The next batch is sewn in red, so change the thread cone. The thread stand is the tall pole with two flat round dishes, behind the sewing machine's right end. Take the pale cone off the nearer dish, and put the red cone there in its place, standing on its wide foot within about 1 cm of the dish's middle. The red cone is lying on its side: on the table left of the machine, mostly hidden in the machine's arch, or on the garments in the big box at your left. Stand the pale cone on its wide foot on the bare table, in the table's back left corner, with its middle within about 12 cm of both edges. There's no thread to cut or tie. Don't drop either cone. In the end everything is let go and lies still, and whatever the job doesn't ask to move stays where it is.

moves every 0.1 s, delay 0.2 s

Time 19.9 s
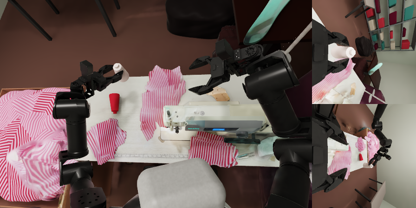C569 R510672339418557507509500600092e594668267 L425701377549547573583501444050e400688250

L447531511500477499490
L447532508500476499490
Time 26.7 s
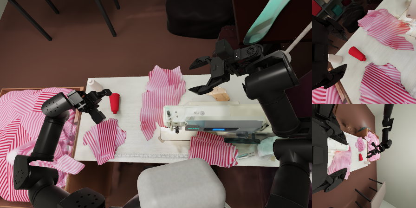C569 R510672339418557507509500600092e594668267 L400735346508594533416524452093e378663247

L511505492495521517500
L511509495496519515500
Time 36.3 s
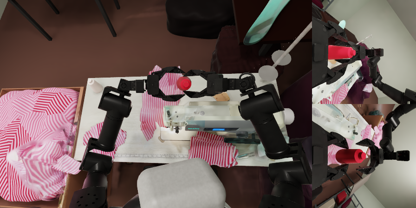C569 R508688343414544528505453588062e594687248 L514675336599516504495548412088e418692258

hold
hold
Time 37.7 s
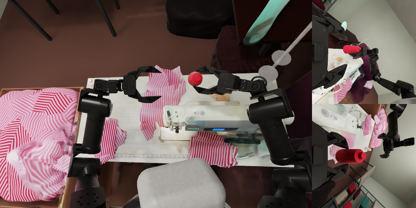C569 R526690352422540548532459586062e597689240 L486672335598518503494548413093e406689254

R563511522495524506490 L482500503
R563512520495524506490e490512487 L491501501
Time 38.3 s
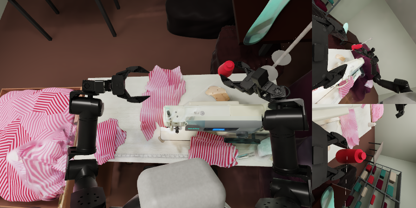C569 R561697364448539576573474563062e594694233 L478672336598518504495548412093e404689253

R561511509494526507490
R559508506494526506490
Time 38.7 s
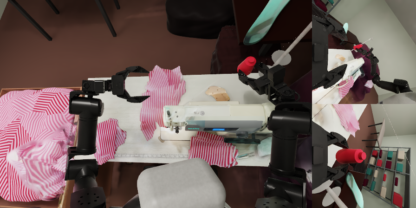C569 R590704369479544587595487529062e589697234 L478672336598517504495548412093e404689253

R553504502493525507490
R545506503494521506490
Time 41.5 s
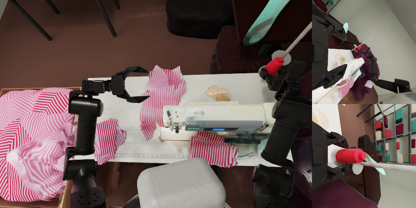C569 R620718371514554583598501482062e582696244 L478672336598517504495548412093e403688252

hold
R499501500500500500531
R499501500500500500531
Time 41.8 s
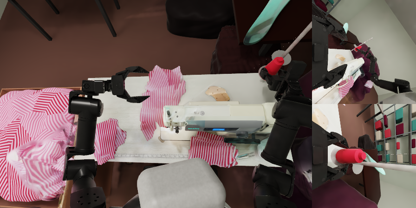C569 R621718371515554583598501482062e582696244 L478672336598517504495548412093e403688252

R499501500500500500527
R500500500500500500514
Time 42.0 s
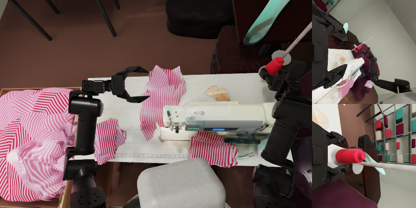C569 R621718371515555583598501482070e582696244 L478672336598517504495548412093e403688252

hold
hold
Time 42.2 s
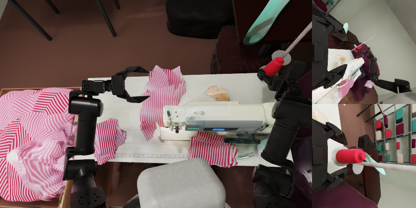C569 R621718371514555583598501482090e582696244 L478672336598517504495548412093e403688252

hold
hold
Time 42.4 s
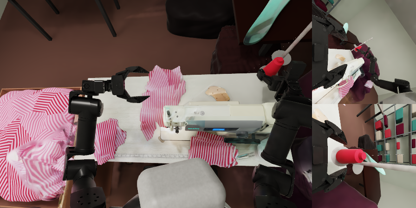C569 R620718371514555583598501482092e582696244 L478672336598517504495548412093e403688252

R499497496
R498493493501500500500
R498485485503500499500
R497481477505500499500
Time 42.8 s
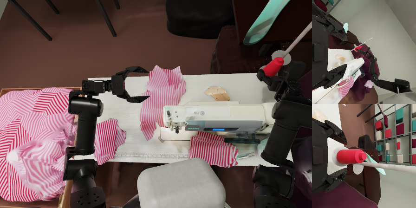C569 R620717370514555583598501482092e582696243 L478672336598517504495548412093e403688252

R496479473505500499500
R496479471505500500500
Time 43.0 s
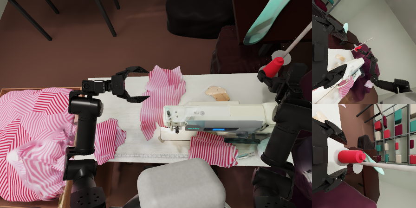C569 R619714367515552584598500483092e582697240 L478672336598517504495548412093e403688252

R497477473505500500500
R497478473504501499500e502506476
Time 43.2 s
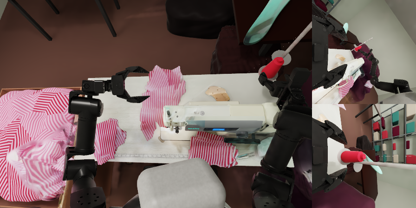C569 R618709360515548586599501483092e580700235 L478672336598517504495548412093e403688252

R497484480503500499500e504504481
R501489486502500499500
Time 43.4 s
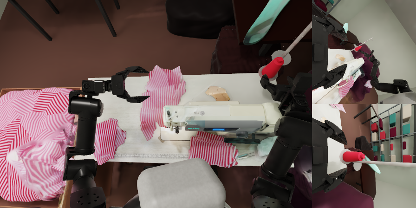C569 R617706357515547587598501483092e580701231 L478672336598517504495548412093e403688252

R502495493
R501497498
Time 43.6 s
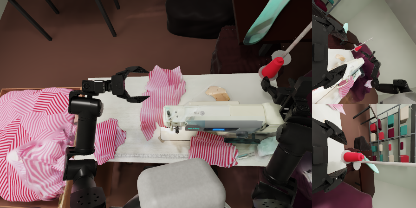C569 R617702352515545588598501483092e581702228 L478672336598517504495548412093e403688252

hold
hold
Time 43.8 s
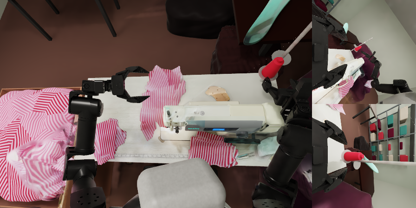C569 R617702352515544588598500483092e581702227 L478672336598517504495548412093e403688252

hold
hold
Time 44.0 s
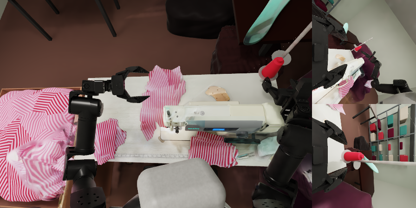C569 R617702352515544588598500483092e581702227 L478672336598517504495548412093e403688252

hold
hold
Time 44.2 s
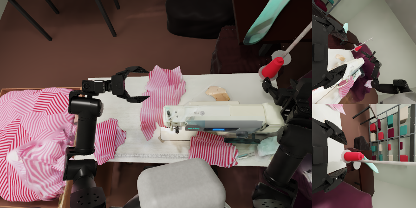C569 R617702352515544588598501483092e581702227 L478672336598517504495548412093e403688252

hold
hold
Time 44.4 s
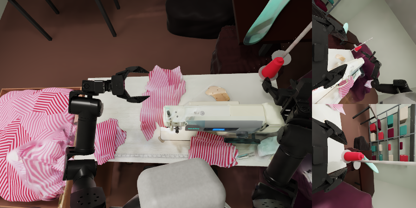C569 R617702352515544588598501483092e581702227 L478672336598517504495548412093e403688252

hold
hold
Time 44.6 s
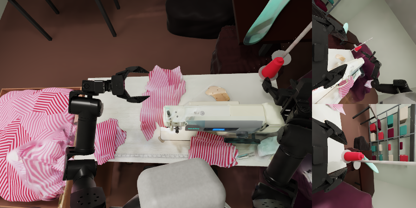C569 R617702352515544588598501483092e581702227 L478672336598517504495548412093e403688252

hold
hold
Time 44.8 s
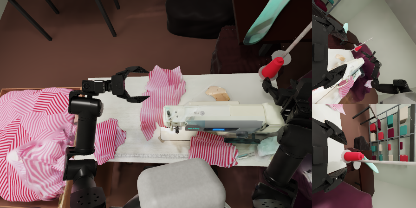C569 R617702352515544588598501483092e581702227 L478672336598517504495548412093e403688252

done
